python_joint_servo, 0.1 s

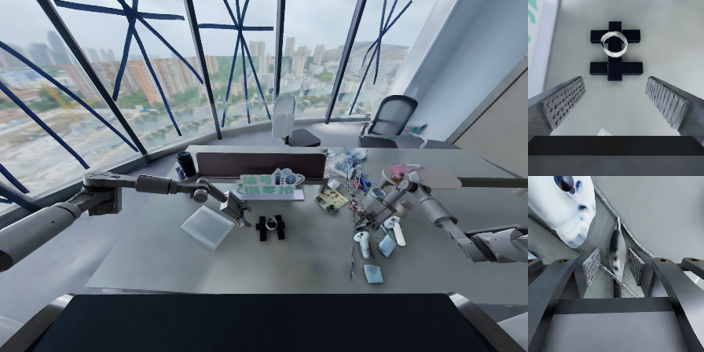R joints -81 62 104 -59 52 89 -129, 478 -568 22, -8 18 -98, 92 38 -1, 40. L joints 25 71 -7 -86 -75 37 11, 475 71 116, 4 -51 -86, -100 -6 -1, 78. Torso joints 200. Base. Camera 58 -2 811, 73 0 -68, 0 -100 0
right.servo_j([-1.409, 1.086, 1.822, -1.027, 0.910, 1.562, -2.250])
right.gripper.move(0.040)
left.servo_j([0.443, 1.246, -0.118, -1.500, -1.311, 0.650, 0.188])
left.gripper.move(0.078)
torso.move(0.200)
base.move(0.000, 0.000, 0.000)

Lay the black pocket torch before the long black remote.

right.servo_j([-1.406, 1.088, 1.820, -1.023, 0.907, 1.561, -2.250])
right.gripper.move(0.037)
left.gripper.move(0.080)
base.move(0.000, 0.000, 0.001)
